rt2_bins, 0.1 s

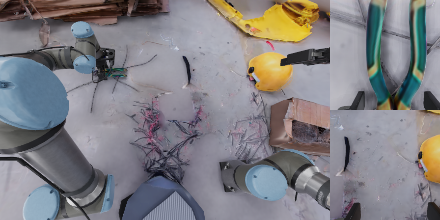R 371 -443 408, 44 -1 -90, -1 -100 0, 87. L 619 288 8, 0 0 -100, -100 2 0, 79. Camera 115 17 758, 32 -8 -94, -8 -100 6

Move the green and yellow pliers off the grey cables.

0 128 128 128 128 128 128 1 128 128 130 128 127 128 129
